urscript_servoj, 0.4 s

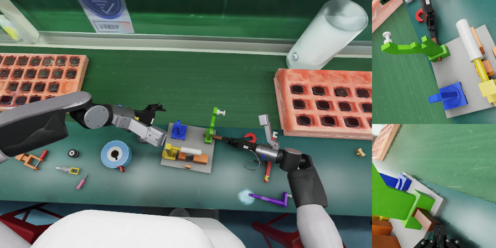R joints -10 40 -6 -82 50 38 49, 364 -192 26, 37 82 -43, 35 -56 -75, 0. L joints -94 61 110 -121 -19 19 -36, 380 73 195, 27 -51 -82, -81 34 -47, 67. Camera 142 -32 841, 33 1 -94, 4 -100 0
servoj([-0.1812, 0.6895, -0.1059, -1.4369, 0.8707, 0.6698, 0.8530]) # right
rq_move(255) # right
servoj([-1.6349, 1.0674, 1.9256, -2.1165, -0.3396, 0.3268, -0.6236]) # left
rq_move(14) # left

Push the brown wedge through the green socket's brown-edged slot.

servoj([-0.1784, 0.6802, -0.1123, -1.4462, 0.8681, 0.6740, 0.8403]) # right
rq_move(12) # left
